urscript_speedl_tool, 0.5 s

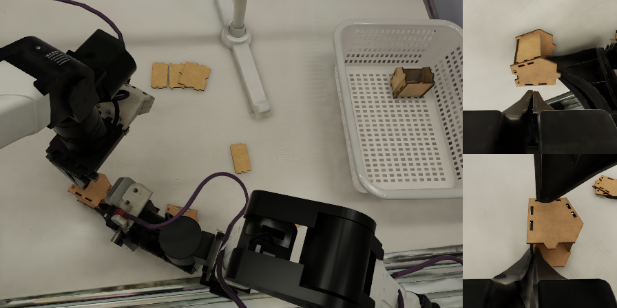R -159 690 168, -89 11 45, 45 0 89, 2. L -172 622 198, -1 100 -1, 87 0 -50, 0. Camera 719, 8 93 37, 100 -9 0

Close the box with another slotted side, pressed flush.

speedl(in_tool([0.013, -0.035, 0.000, -0.05, -0.01, 0.01]), a=5) # right
rq_move(255) # right
speedl(in_tool([-0.042, 0.000, -0.022, 0.00, -0.01, 0.02]), a=5) # left
rq_move(255) # left
